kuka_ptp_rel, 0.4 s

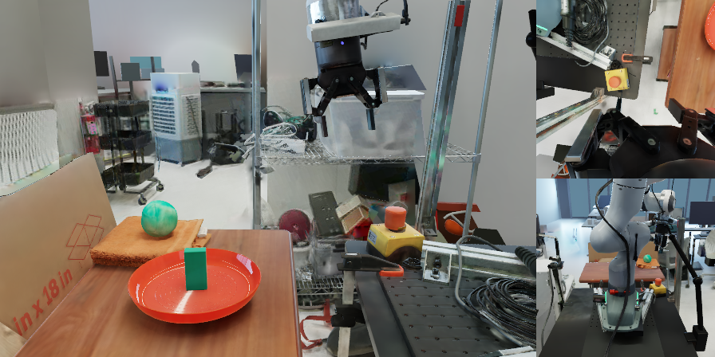R joints 35 -14 -66 -140 -14 122 62, 357 -207 220, -16 13 -98, 98 15 -14, 78. Camera 436 531 348, 8 -96 -28, -100 -8 0

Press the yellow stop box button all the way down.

PTP_REL {A1 5.88, A2 1.32, A3 -4.99, A4 7.54, A5 7.28, A6 -3.53, A7 -7.95}
GRIP(87.3)
